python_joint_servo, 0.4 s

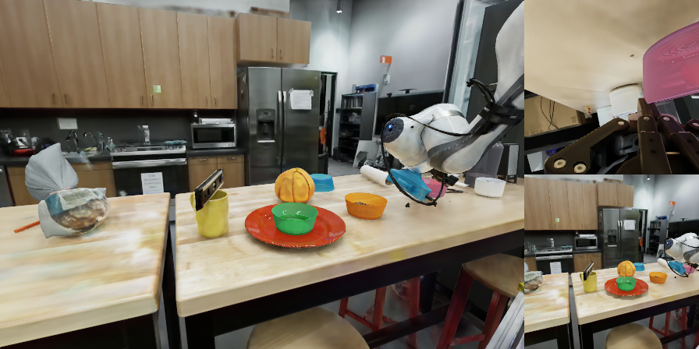R joints -14 -17 -13 -153 -80 119 146, 303 -353 75, -17 -83 -53, 91 -34 23, 1. Camera 45 582 299, 78 -58 -24, -60 -80 -1
arm.servo_j([-0.245, -0.300, -0.230, -2.676, -1.396, 2.085, 2.545])
arm.gripper.move(0.001)

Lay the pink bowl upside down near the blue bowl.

arm.servo_j([-0.138, -0.454, -0.384, -2.494, -0.713, 2.127, 1.944])
arm.gripper.move(0.000)
